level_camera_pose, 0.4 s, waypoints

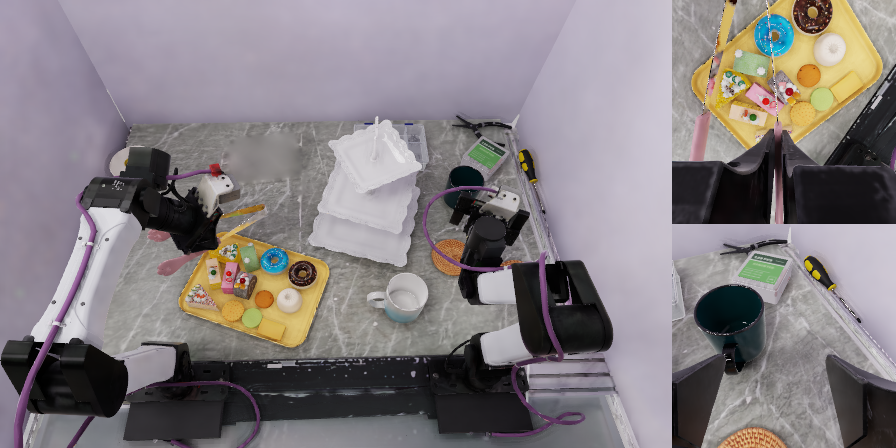R 360 814 547, 40 10 91, 92 -2 -40, 90. L -225 727 406, 54 80 27, 55 -9 -83, 5. Camera 941, 1 85 53, 100 -2 0
R590704387540510591592498460090 L444682352554580527555491417005

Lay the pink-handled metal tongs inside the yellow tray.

L414673361553574542573485434000
